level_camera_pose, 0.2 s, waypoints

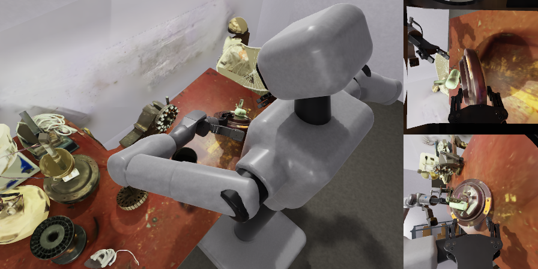R 264 861 754, -86 39 -33, 27 90 36, 72. L 115 871 647, 54 66 52, -30 73 -62, 60. Camera 975, -1 83 56, 100 1 0
R566715438414539467527590536072 L529718412554566552470573438060

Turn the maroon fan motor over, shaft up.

R564717438414536464526592530072 L526721411558560554467579449019
